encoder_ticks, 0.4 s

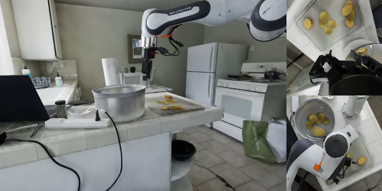R joints -1 41 11 -55 -9 103 -21, 775 73 161, 11 1 -99, -48 88 -5, 77. Camera 219 692 243, 67 -71 -21, -73 -68 -3
2039,2513,2178,1419,1948,3216,1814,77

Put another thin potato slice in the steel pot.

1992,2489,2178,1334,1967,3244,1774,77
